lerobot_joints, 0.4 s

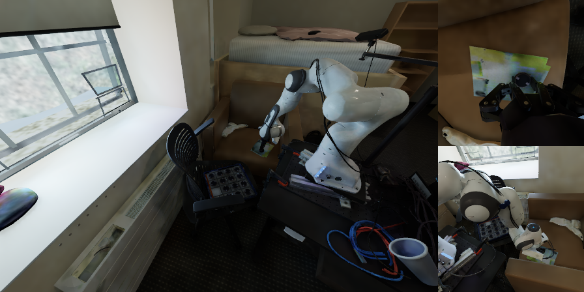R joints -49 80 3 -95 -13 177 -43, 395 -363 -283, 5 0 -100, -12 99 -1, 45. Camera 117 684 618, 44 -63 -65, -82 -57 0
{"j1.pos": -48.9, "j2.pos": 80.5, "j3.pos": 3.4, "j4.pos": -95.4, "j5.pos": -13.4, "j6.pos": 177.5, "j7.pos": -43.1, "grip.pos": 51}

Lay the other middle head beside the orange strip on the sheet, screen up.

{"j1.pos": -48.5, "j2.pos": 77.4, "j3.pos": 3.1, "j4.pos": -98.5, "j5.pos": -13.3, "j6.pos": 176.9, "j7.pos": -42.6, "grip.pos": 90}
